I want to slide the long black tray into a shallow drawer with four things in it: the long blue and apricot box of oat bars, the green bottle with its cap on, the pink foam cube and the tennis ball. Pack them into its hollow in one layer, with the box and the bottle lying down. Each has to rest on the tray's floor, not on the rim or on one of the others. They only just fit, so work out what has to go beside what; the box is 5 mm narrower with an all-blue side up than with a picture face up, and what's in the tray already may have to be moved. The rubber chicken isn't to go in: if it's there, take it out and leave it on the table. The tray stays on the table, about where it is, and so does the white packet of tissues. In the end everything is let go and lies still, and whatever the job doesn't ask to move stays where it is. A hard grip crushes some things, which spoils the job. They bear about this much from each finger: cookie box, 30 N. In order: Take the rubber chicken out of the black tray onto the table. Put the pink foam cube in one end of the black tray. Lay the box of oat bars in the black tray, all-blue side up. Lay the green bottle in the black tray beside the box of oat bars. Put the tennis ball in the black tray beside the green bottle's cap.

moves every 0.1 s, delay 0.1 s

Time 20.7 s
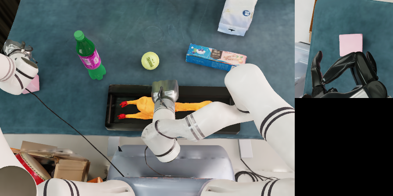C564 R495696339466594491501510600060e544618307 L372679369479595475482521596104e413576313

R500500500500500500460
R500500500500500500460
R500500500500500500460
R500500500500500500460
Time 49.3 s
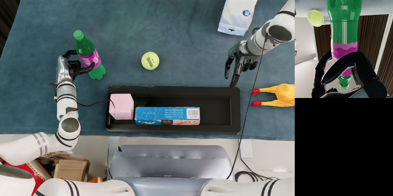C564 R554674350448567447503563578069e601591301 L433679378573500569431500573059e400629277

R533486519506499498500
R520490514504500499500
R520490514504500498500
R524488516505498498500
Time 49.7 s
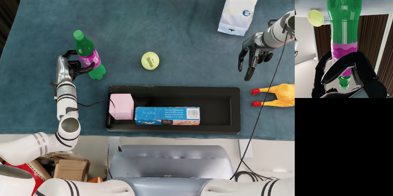C564 R563671353451571449503560580069e604589298 L433679378573500569431500573059e400629277

R526487517505499498500
R521489514505500498500
R511493510504500499500
R510494509503500499500
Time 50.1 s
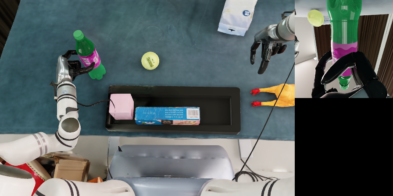C564 R571668357454574451504556582069e606586296 L433679378573500569431500573059e400629277

R510493509
R512493510503500499500
R509494509503500499500
R507494508
